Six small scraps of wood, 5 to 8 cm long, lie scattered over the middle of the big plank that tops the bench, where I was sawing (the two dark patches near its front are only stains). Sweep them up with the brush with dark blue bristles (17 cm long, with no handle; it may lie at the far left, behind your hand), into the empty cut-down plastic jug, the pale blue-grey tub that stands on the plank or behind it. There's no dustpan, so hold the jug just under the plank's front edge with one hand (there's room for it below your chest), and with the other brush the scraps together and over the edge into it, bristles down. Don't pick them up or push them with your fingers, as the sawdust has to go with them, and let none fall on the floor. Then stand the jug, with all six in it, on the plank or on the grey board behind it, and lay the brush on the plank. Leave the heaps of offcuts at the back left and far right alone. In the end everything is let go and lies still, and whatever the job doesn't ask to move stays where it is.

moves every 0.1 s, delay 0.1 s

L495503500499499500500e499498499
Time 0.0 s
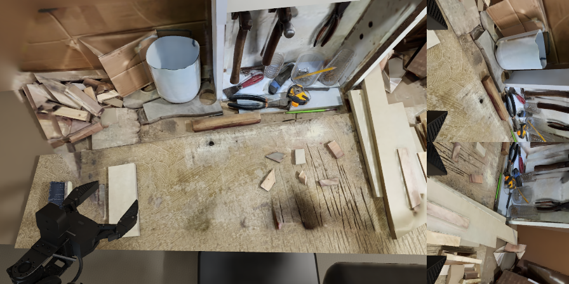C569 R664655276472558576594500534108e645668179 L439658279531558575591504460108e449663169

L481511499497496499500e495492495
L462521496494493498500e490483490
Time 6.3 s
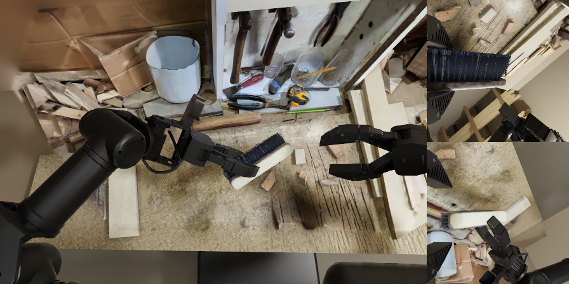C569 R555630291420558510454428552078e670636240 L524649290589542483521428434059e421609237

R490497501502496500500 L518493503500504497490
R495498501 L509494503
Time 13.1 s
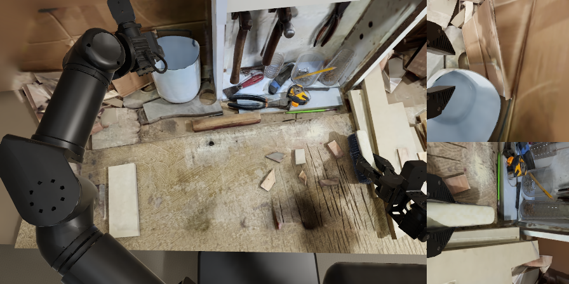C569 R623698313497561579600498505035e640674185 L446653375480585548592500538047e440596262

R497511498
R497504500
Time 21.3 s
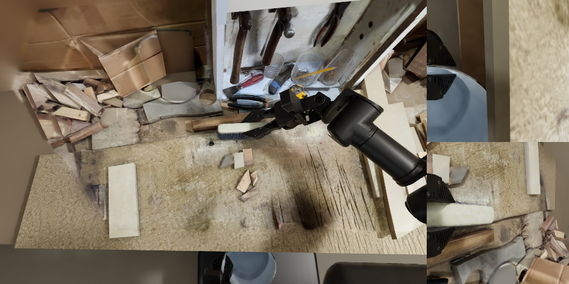C569 R522695336421561495494500600035e627647270 L507744230515580557599489489011e464632140

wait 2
R499507498 L492499500
R497514496 L483499500
R495524490 L486500500
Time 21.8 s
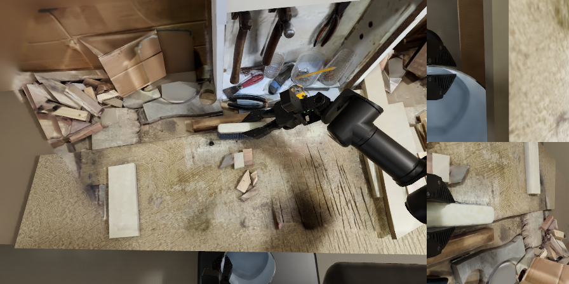C569 R522696336421561496495500600035e627648270 L505744231515580557599488490011e463632140

R492530486499501499490 L494501500
R496522475
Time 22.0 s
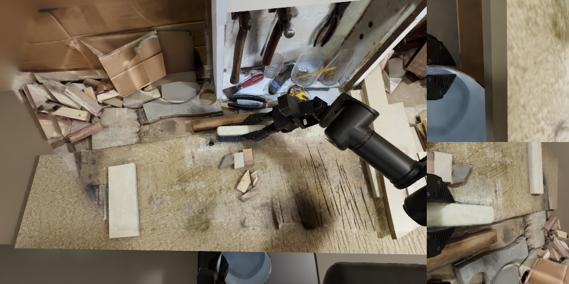C569 R521700335421561497495500600035e627649268 L503744231515580558599489490011e462631140

R499511466
R503504461500500500490 Le494500503
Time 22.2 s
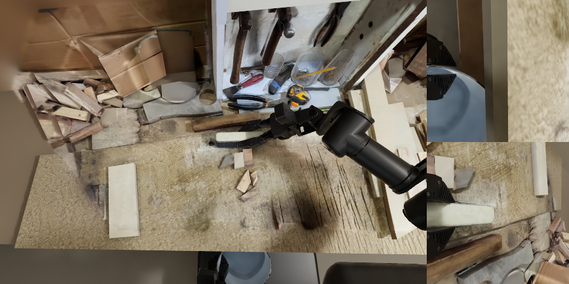C569 R520704330421562497496500600035e629652266 L503744231515580558599489490011e462631140

R505503458e523516476 Le494500503
R505503455499500500490e521517474
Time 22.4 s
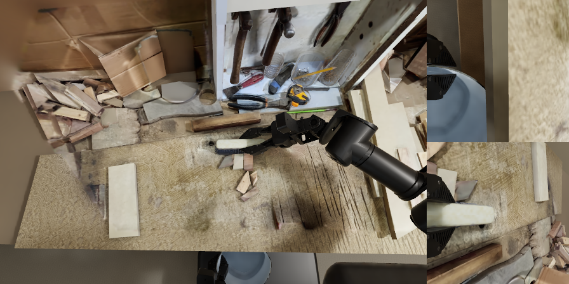C569 R521704323422562498497499600035e634654263 L502744231515580557599489490011e461631141

R504503456
R504503456499501500490
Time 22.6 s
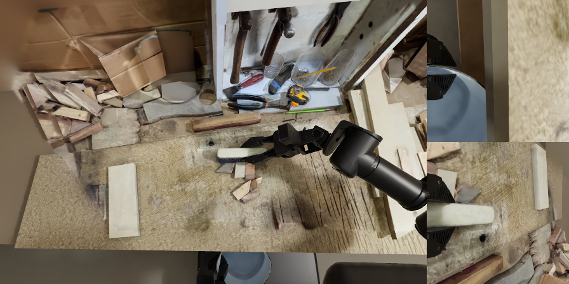C569 R522704314421562498497499600035e638657258 L502744231515580557599489490011e461631141

R505503456
R504503455
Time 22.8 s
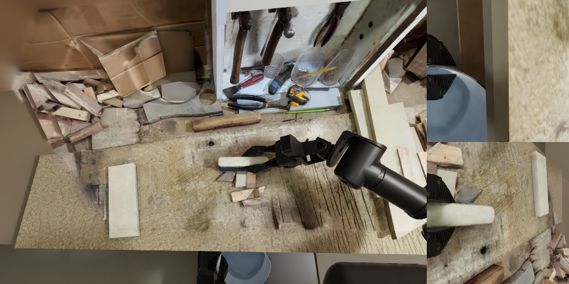C569 R522704306421562499499499600035e642658254 L502744231515580557599489490011e461631141

R504502456
R504502455499500500490e514510474
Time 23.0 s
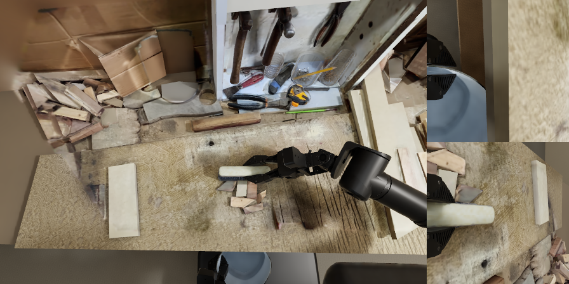C569 R523704298421562499499499600035e645659250 L502744231515580557599489490011e461631141

R504502455e512511472
R503502455
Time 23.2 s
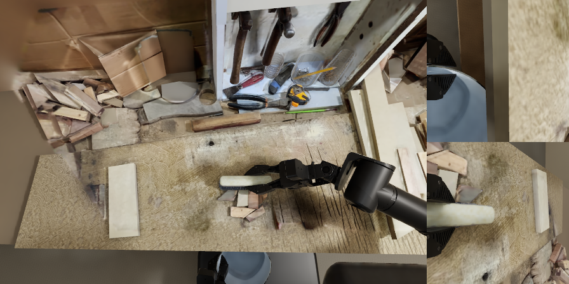C569 R524704290421562500499499600035e648661245 L502744231515580557599489490011e461631141

R503502456499501500490
R503502459
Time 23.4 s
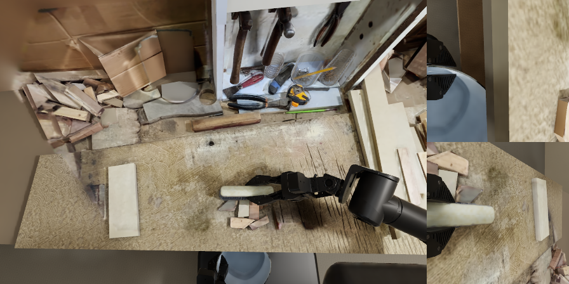C569 R524704282421562500500499600035e650662240 L502744231515580557599489490011e461631141

R502502459
R501502471
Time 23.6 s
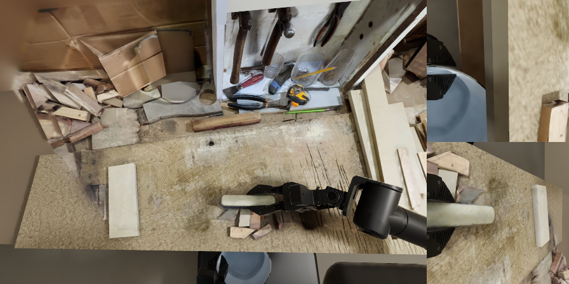C569 R525704274421562501501499600035e653663237 L502744231515580557599489490011e461631141

R501502479
R501502490e501503491
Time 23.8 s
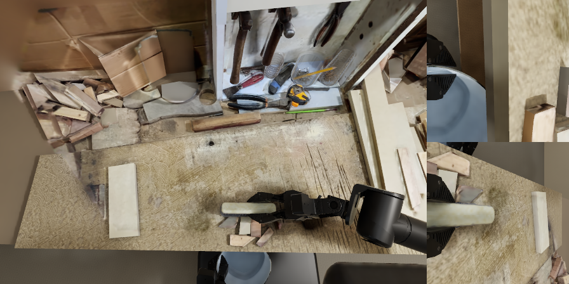C569 R525704270421562501500500600035e654663234 L502744231515580557599489490011e461631141

R500502494e500503494
R499502496
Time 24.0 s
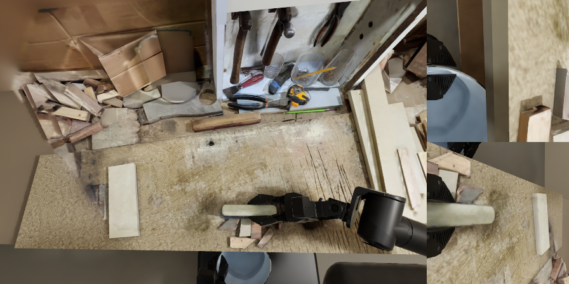C569 R525704268421562501500499600035e654663233 L502744231515580557599489490011e461631141

R500502496
R500502497
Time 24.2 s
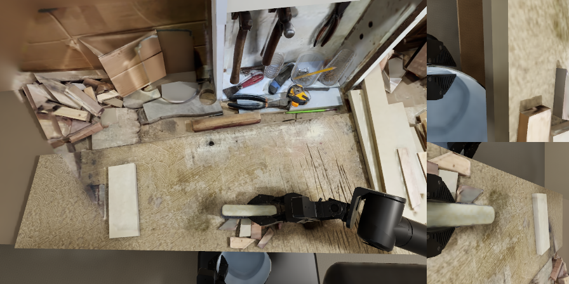C569 R525704268421562501500500600035e654663233 L502744231515580557599489490011e461631141

R500502497
R500501497
R500501497
R500501498
hold
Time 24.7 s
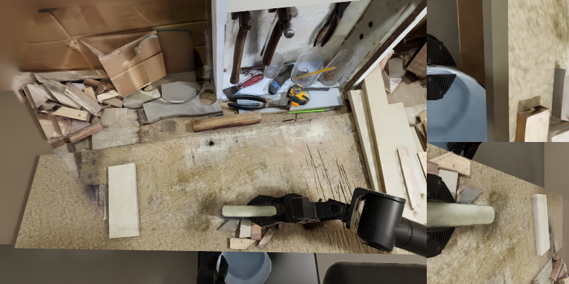C569 R525704268421562500500500600035e654663233 L502744231515580557599489490011e461631141

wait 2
R500501497500496500490
R500501494500492500490
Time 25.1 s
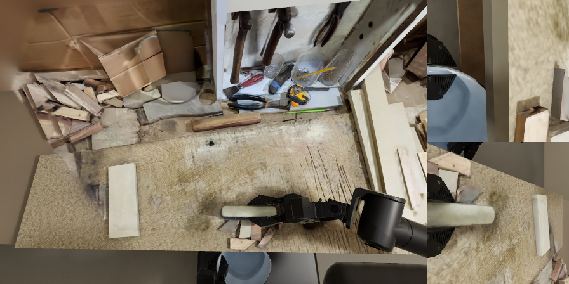C569 R525704267421561499499500600035e654663233 L502744231515580557599489490011e461631141

R500501488500483500490
R500501483501475500490
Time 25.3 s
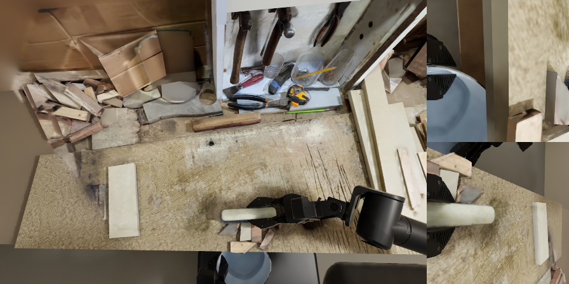C569 R525704265421561492490501599035e654662235 L502744231515580557599489490011e461631141

R500502483501471499490
R499501484501470499490
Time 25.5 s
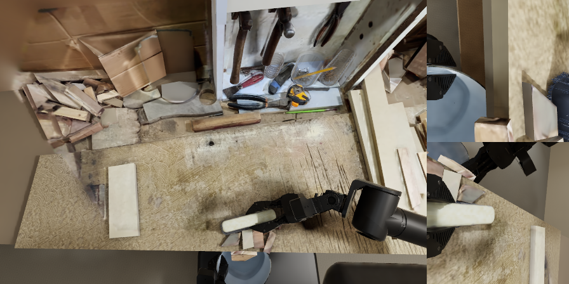C569 R525704260425561476470501595035e653660240 L502744231515580557599489490011e461631141

R498500487501475500490
R498501491501481500490e482503515
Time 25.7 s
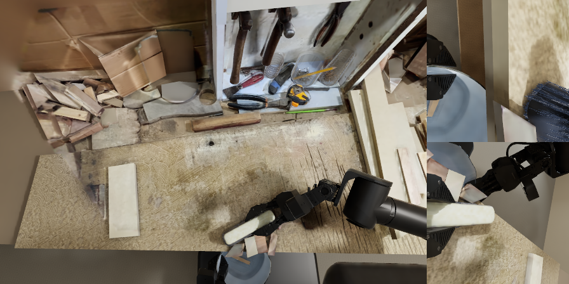C569 R525705256432561460450501587035e650659245 L502744231515580557599489490011e461631141

R498500494501488500490e486505508
R498500497501493500490
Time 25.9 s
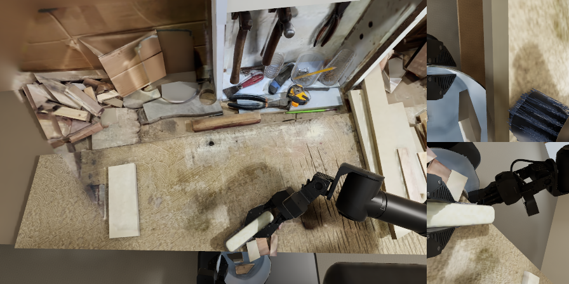C569 R525704253437561452440501580035e647660248 L502744231515580557599489490011e461631141

R499500500501497500490
hold
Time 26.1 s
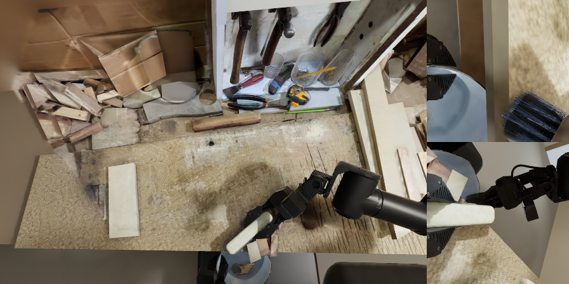C569 R525704253439561450437501577035e645660249 L502744231515580557599489490011e461631141

hold
hold
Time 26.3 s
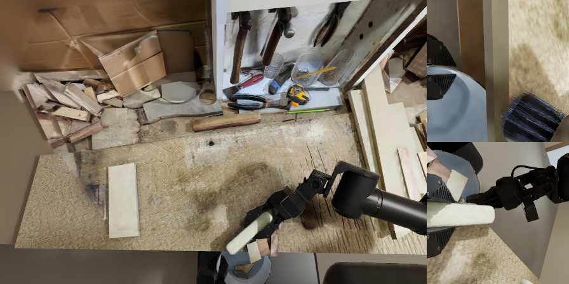C569 R525705253439561450436501577035e645660249 L502744231515580557599489490011e461631141

hold
hold
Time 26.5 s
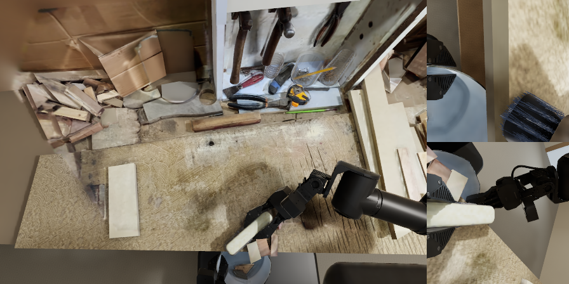C569 R525705253439562450436501577035e645660249 L502744231515580557599489490011e461631141

hold
L509500500
L517500500
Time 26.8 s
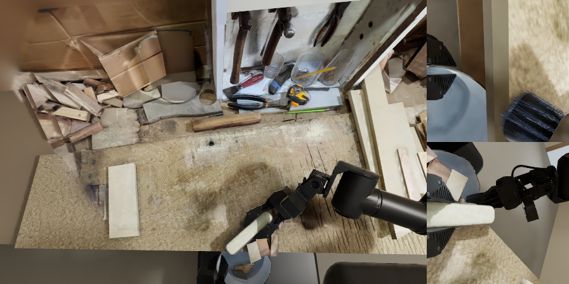C569 R525705253439562450436500577035e645660249 L503744231515580557599489489011e461631141

L529500500
L537499500
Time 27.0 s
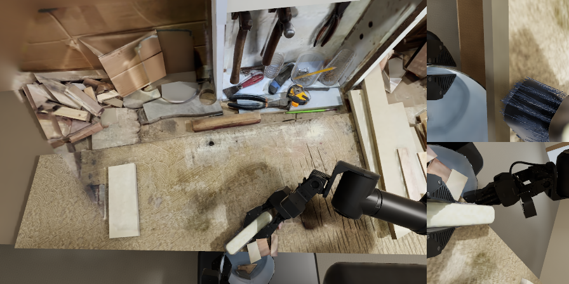C569 R525705253439562450436500577035e645660249 L507744231515580557599489489011e463633141

R504500499500505500490 L534499500
R507500498500509500490 L526499500
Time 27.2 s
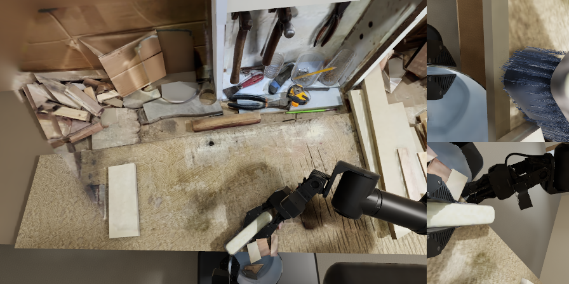C569 R525704253438562451437500578035e646660249 L514744231515580558599489489011e465635140

R517501493499519500490 L512500500e497507504
R524501490499528500490 L504501499e491504505
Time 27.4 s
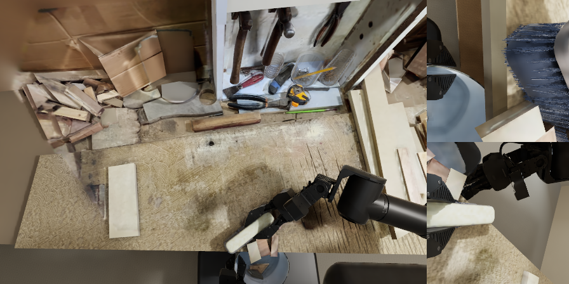C569 R526704253433562458446499584035e650659245 L518744231515580558599489490011e467636140

R524502479498525499490
R519502471498520499490
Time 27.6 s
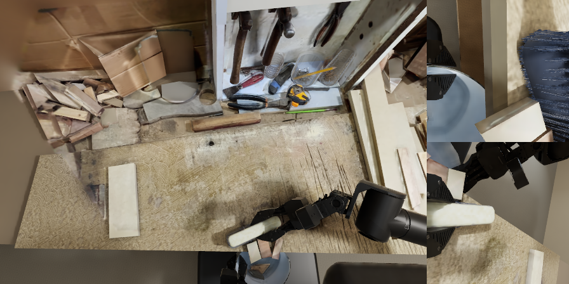C569 R530704253426561473465498593035e658657236 L519744231515580558599489490011e465637141

R510502465498513499490e518496463
R504502461497507499490e509500470
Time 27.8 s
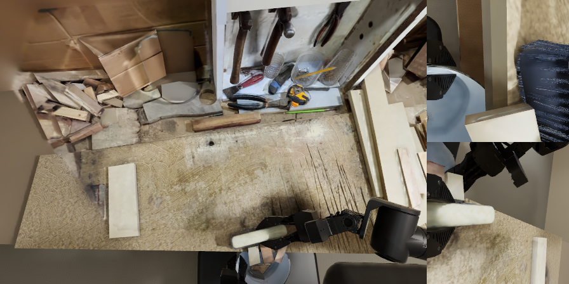C569 R533704248423562484478497597035e663656228 L519744231515580558599489489011e465637141

R501502470497504500490
R502502479
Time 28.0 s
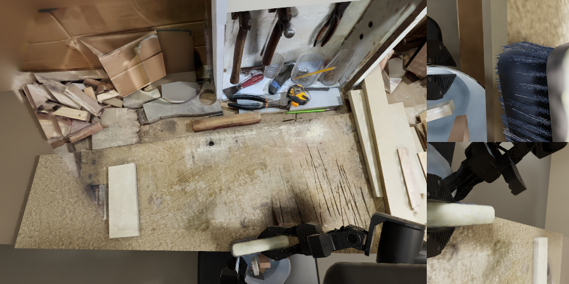C569 R533704242422562487482498598035e665656223 L519744231515580557599489490011e465637141

R502496490 Le494502503
R501489496 Le493502503
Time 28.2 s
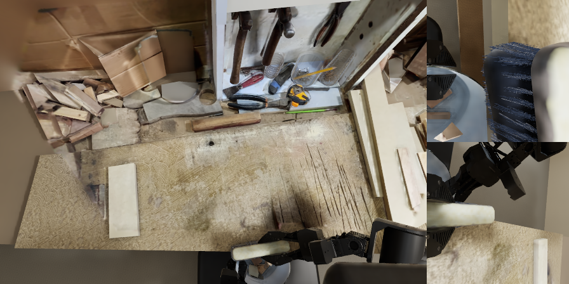C569 R533704239422562487483499599035e666656222 L518744230515581557599489490011e465637141

R502477509
R503468518500501501490
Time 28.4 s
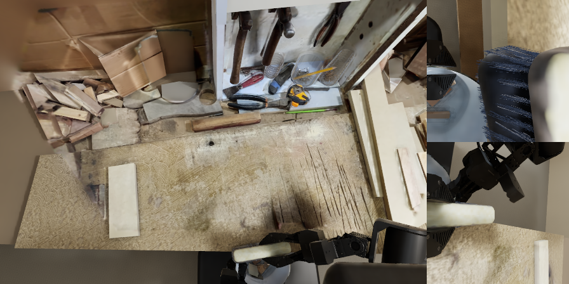C569 R534702239423562486483501599035e666655222 L519744231515580557599489490011e463638142

R511476537502503501490
R518487548502503501490
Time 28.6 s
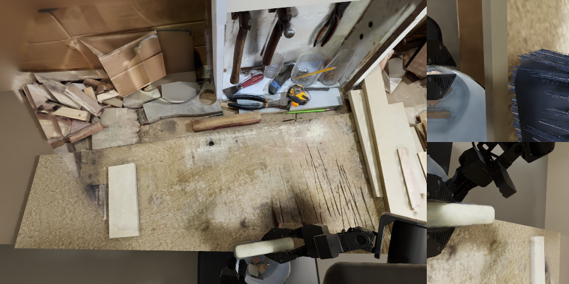C569 R535696244422562487484501599035e666654224 L519744231515580558599489490011e463638142

R524498552501504500490
R523501549501505500490e506492498
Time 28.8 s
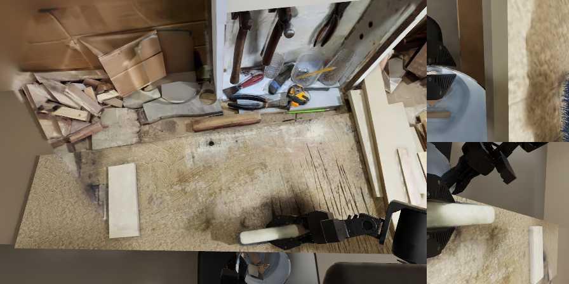C569 R539695254422561489486501599035e668651225 L519744231515580557599489490010e463638142

R519503539500504500490e502497497
R514502530
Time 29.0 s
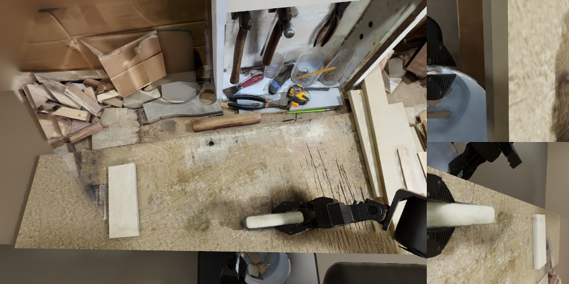C569 R544696263422562492490500599035e669649225 L519744231515580557599489490010e463638142

R508500519500501500490
R505498513
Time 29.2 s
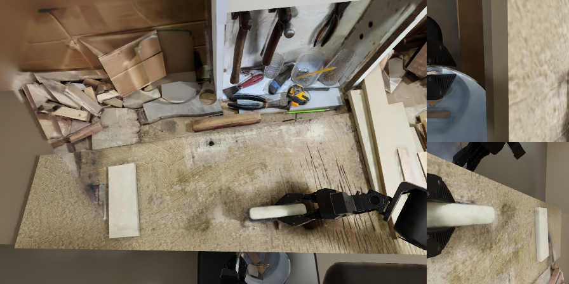C569 R547697268422562493491500600035e669649225 L519744231515580557599489490010e463638142

R502497504
R500497501
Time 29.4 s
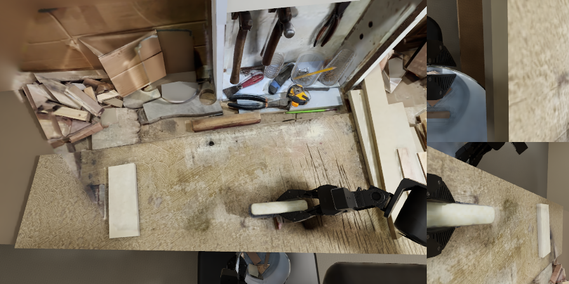C569 R548697271422562494492500600035e669649226 L519744231515580557599489490010e463638142

R499498499
R499498499
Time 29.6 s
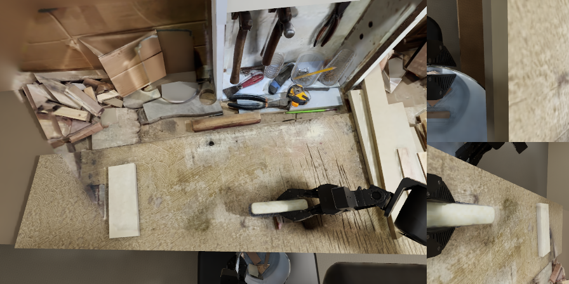C569 R548696271422562494492500600035e670648226 L519744231515580557599489490010e463638142

R499497498
R499497498
R499498499
hold
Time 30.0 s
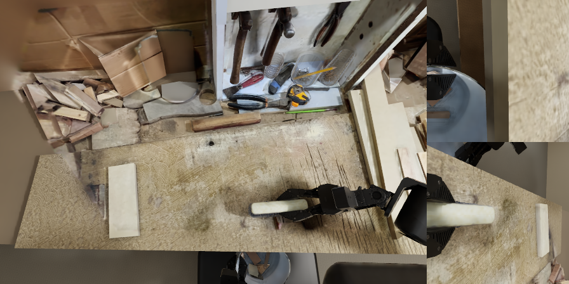C569 R548696271422562493492500600035e670648226 L519744231515580557599489490010e463638142

hold
R500505500 L494499496499504501490
R500510500 L487498493498508503490
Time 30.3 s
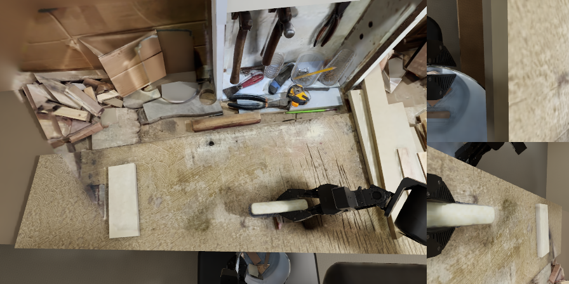C569 R548696271422562493491500600035e670648226 L518744230516581557599489489010e462637142

R500518498 L473495487497515506490
R499522497 L464492483497521508490
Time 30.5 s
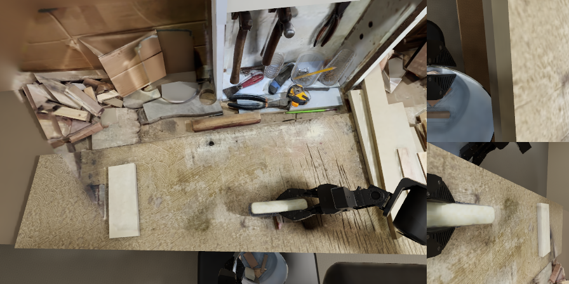C569 R548698271422562494491499600035e669649225 L515743228518582554598491481010e457635144

R499519497 L459484485497523507490
R499513498 L460477490496523505490
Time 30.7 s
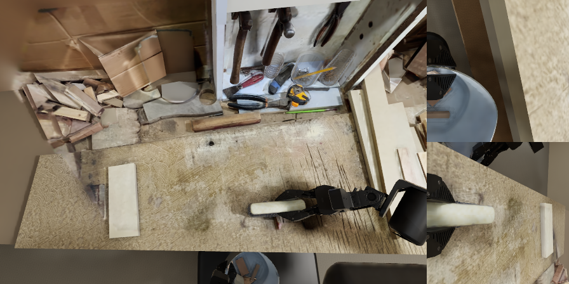C569 R548702271422562494491499600035e669650224 L508741225522584549594495466010e447628148

R499506499 L463467499497522503491
R500502499 L464460504497521502491
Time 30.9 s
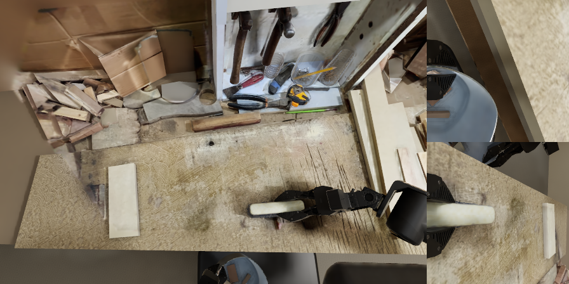C569 R548704271422562493491500600035e668651224 L500736223528586543587496452010e438618154

R500502498499501500536 L467453511497520500491
R500501498499501500536 L469449514496519499491
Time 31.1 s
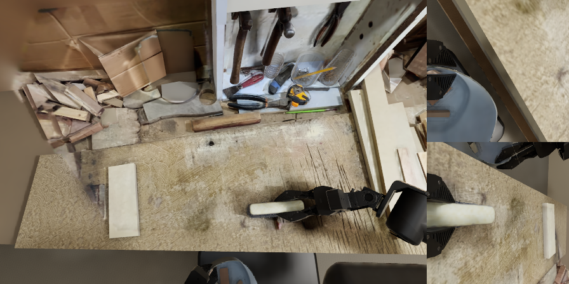C569 R547704271422562493492500600036e668651224 L494728224534587536579494439010e433607159

R501501499500500500531 L471447517497517499491
R502502501500500500513 L472446518497516499491
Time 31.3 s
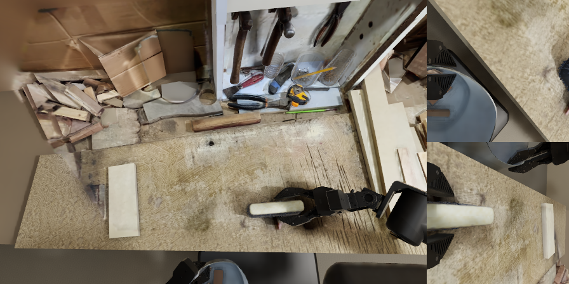C569 R547704270421561493492500600061e668651224 L489717226541587528571489430010e434596160

R507495501 L475443518498515498491
R512488500 L477441518498514498491
